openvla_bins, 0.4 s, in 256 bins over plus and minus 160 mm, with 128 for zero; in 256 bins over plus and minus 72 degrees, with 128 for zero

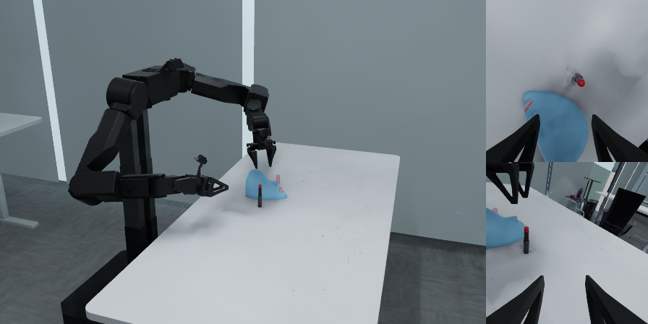R -71 87 1682, 92 7 39, 38 7 -92, 44. L 79 11 1863, 11 99 11, -95 14 -28, 54. Camera 814, 0 -94 -34

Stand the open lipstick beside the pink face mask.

128 128 128 128 128 128 116 124 107 151 113 123 123 140
